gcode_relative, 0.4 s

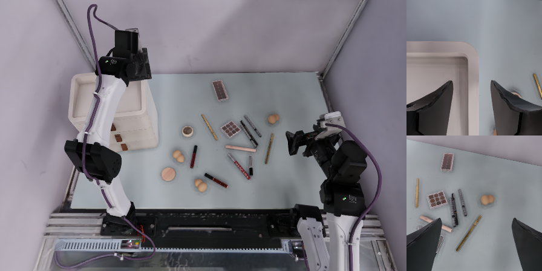R 229 -279 299, 96 23 -14, 24 -97 5, 85. L 471 258 305, 77 10 -63, 13 -99 1, 45. Camera -175 7 949, 51 3 -86, 1 -100 -2

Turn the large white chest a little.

T2 G91 G1 X8.1 Y0.0 Z-15.1 A0.0 B0.1 C0.0 S44.1
